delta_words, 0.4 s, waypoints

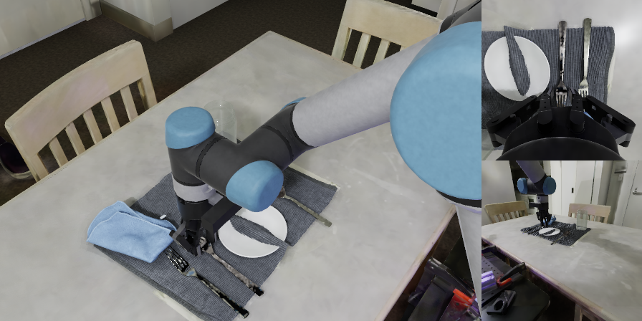R -72 771 549, 2 100 -2, -64 0 -77, 35. Camera 803, 0 71 71, 100 0 0

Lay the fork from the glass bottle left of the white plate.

R right 20 up 79 near 16 tipaway 0 open 42
